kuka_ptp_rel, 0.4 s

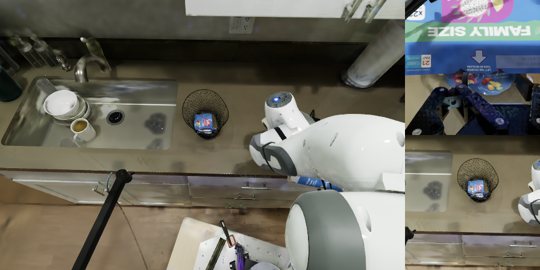R joints 63 6 -53 -144 -28 139 -54, 440 5 27, -2 -41 -91, -100 4 0, 70. Camera 41 236 813, 45 14 -88, 29 -96 0

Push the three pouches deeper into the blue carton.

PTP_REL {A1 -1.52, A2 -2.46, A3 1.47, A4 -1.22, A5 7.15, A6 3.28, A7 -6.39}
GRIP(70.3)
